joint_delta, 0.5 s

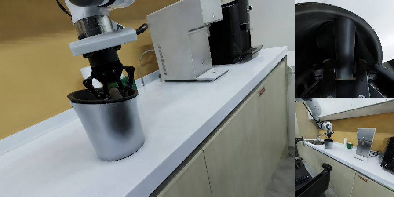R joints 12 21 9 -106 -3 127 48, 596 220 119, 0 0 -100, -46 -89 0, 28. Camera 180 446 257, 75 -59 -30, -66 -71 -25

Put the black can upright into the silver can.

R502511500509498503507472
